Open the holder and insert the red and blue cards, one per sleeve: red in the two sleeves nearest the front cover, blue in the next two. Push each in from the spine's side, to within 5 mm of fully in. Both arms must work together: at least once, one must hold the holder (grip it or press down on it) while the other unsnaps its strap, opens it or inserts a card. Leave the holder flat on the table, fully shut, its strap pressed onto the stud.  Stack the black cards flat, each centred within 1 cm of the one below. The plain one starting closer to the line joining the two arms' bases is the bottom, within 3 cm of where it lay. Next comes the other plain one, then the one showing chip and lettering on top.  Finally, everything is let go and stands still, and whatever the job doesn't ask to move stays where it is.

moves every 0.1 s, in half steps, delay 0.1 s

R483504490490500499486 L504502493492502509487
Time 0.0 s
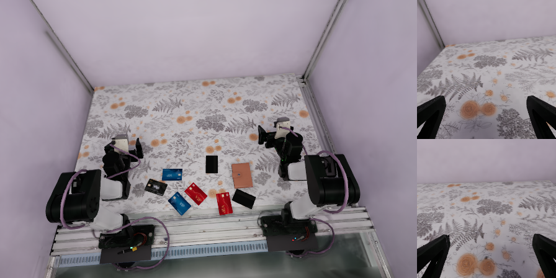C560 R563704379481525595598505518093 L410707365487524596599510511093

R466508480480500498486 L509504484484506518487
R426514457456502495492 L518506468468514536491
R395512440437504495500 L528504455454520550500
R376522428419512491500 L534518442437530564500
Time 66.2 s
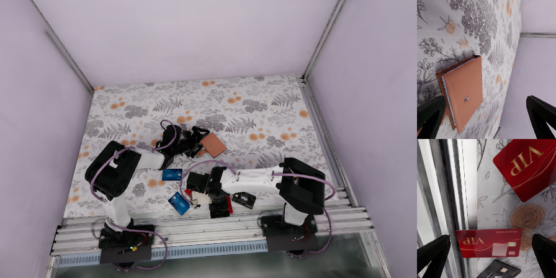C560 R505725303501600500489500599092 L493717370572546552536411528093

L502514510
L502514510
L502514510
L502514507
L502506504
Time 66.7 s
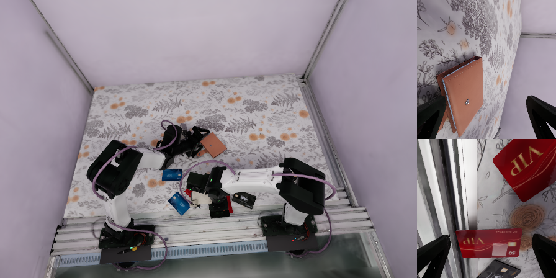C560 R505725303501600500489500599092 L493718371572546552536411528093

hold
hold
hold
hold
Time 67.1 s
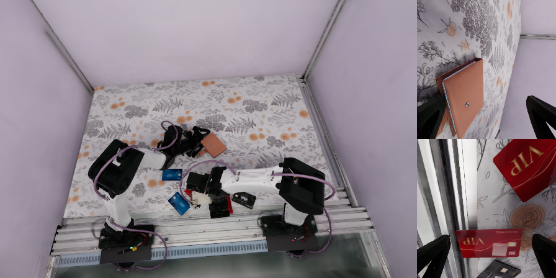C560 R505725303501600500489500599092 L494718371572545553535411528093

hold
R504506498501496501500 L503500503
R506512497503492500500 L507502507
R507516495503494500500 L509500508
R504518498 L510500507
R499516499 L509498502
R496514499 L509498502
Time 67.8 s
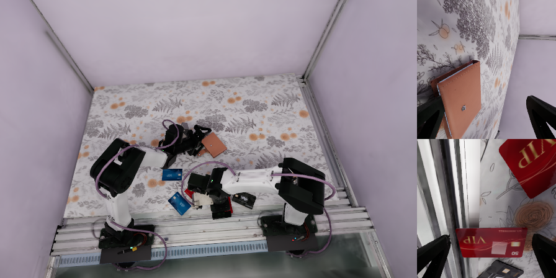C560 R507727302503600499487501599092 L495717373572544554535410527093

R496514499 L507496501
R496512499 L506498500494500503500
R497514500 L503496497494500503500
R497514500 L503494497494500503500
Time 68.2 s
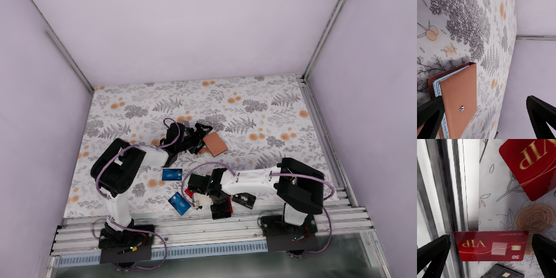C560 R506728302502600500487501599092 L497716374572543554534410526093

R499516499 L505486494494502503500
R499516499 L511474491
R497512500 L520462493
R496510499 L527450494
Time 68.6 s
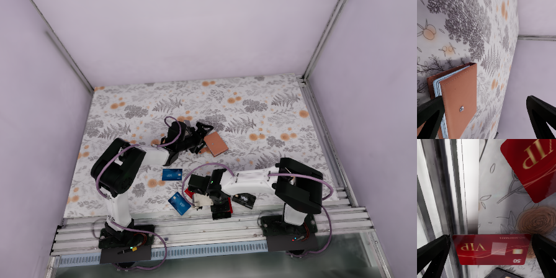C560 R507729302503600500487501599092 L498716375571545553536411528093

R496508499 L537438504
R497506500 L544430511
R497506500 L552436517
R497506500 L555448520
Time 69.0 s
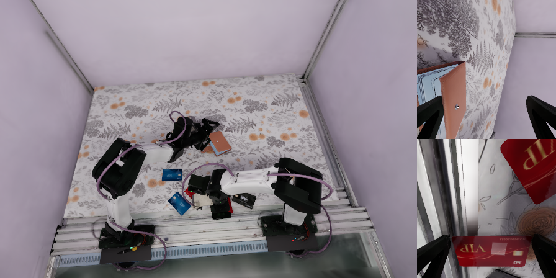C560 R507730302503600500487501599092 L505709376573544553536410527093

R497506500 L555474526496498502500
R497506500 L552502531490496505500
R497506500 L550536537482496514500
R497506500 L544550535480496519500
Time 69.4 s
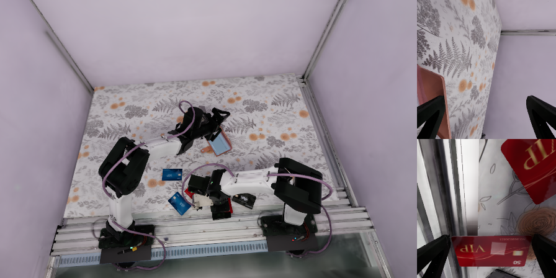C560 R507730302503600500486500599092 L516700382574540554533408523093

R497506500 L528542523481498518500
R497506500 L518544513483498519500
R497506500 L512546508483498519500
R497506500 L513546509484498518500
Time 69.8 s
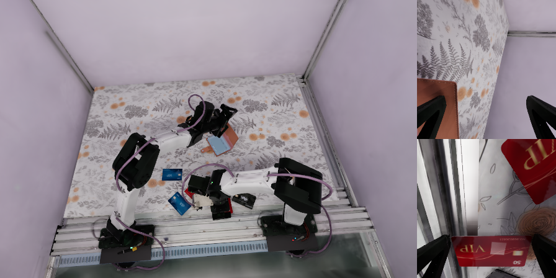C560 R507730302503600500486500599092 L523703388572546552537411528093

R497504500 L510544504485500516500
R497504500 L504542498487500515500
R497506500 L501536499488500513500
R497506500 L501532499489500512500
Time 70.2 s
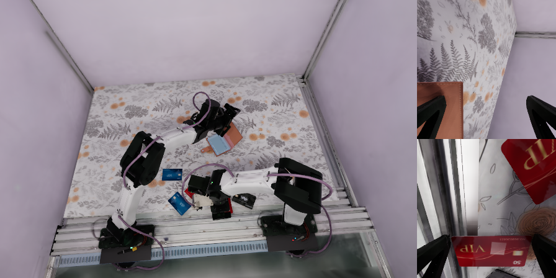C560 R507730302503600500486500599092 L526707390569551550541414531093

R497506500 L503532500492500512500
R497506500 L503532497492500512500
R497506500 L503532497492500512500
R497504500 L498526496492500509500
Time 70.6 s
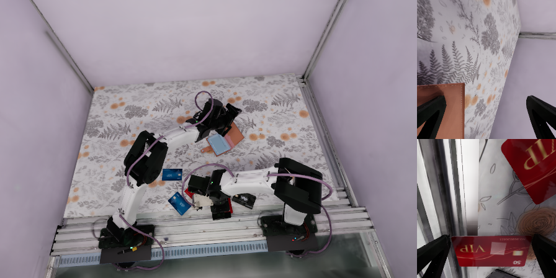C560 R507730302503600500486500599092 L527709391568554550542416533093

R497506500 L494520495493500507500
R497506500 L491516492495500506500
R497506500 L493514493495500506500
R497506500 L493514493495500506500
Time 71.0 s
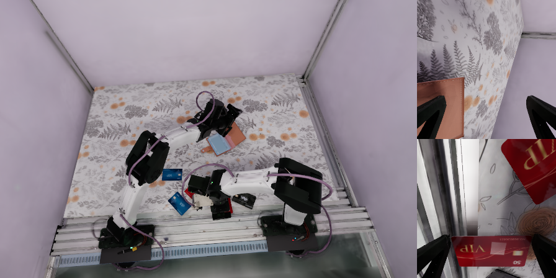C560 R507730302503600500486500599092 L528710391568555549543416534093

R497506500 L493514493495500506500
R497504500 L493512493495500506500
R497504500 L494508495
R497506500 L496504499
